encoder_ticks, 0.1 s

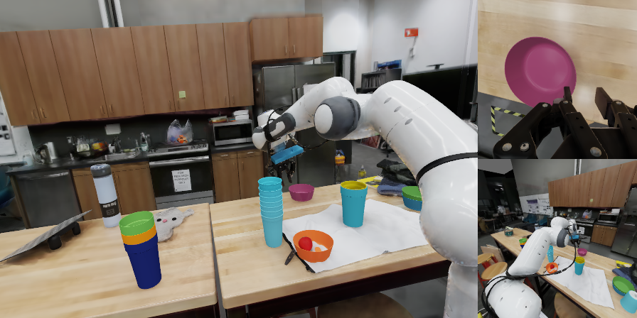R joints 1 51 3 -60 -19 110 9, 771 -17 91, -1 -25 -97, 0 97 -25, 36. Camera -215 454 491, 94 -24 -24, -27 -96 -9
2060,2626,2085,1362,1836,3304,2154,36

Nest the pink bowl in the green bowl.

2061,2620,2085,1351,1835,3307,2155,36
